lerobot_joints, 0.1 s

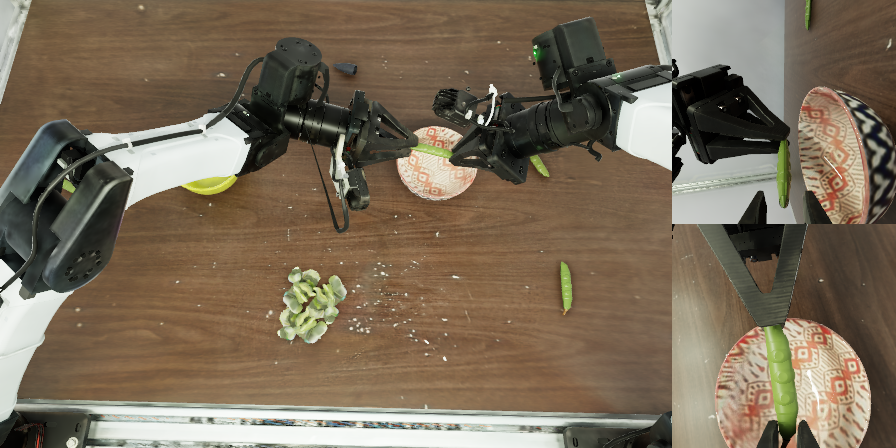R joints 19 111 76 -33 -34 -49, 380 -176 91, 12 62 -78, 97 -26 -5, 9. L joints -39 146 105 18 56 107, 390 -100 98, -13 -97 -22, -1 22 -98, 20. Camera 31 -19 726, 36 2 -93, 3 -100 -1
{"right_j1.pos": 18.7, "right_j2.pos": 110.9, "right_j3.pos": 76.4, "right_j4.pos": -33.1, "right_j5.pos": -33.6, "right_j6.pos": -48.8, "right_grip.pos": 10, "left_j1.pos": -39.5, "left_j2.pos": 145.9, "left_j3.pos": 104.7, "left_j4.pos": 18.2, "left_j5.pos": 56.2, "left_j6.pos": 107.3, "left_grip.pos": 23}

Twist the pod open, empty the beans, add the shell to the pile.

{"right_j1.pos": 18.7, "right_j2.pos": 110.9, "right_j3.pos": 76.4, "right_j4.pos": -33.1, "right_j5.pos": -33.6, "right_j6.pos": -48.8, "right_grip.pos": 7, "left_j1.pos": -39.7, "left_j2.pos": 146.2, "left_j3.pos": 105.7, "left_j4.pos": 17.0, "left_j5.pos": 55.9, "left_j6.pos": 108.9, "left_grip.pos": 22}
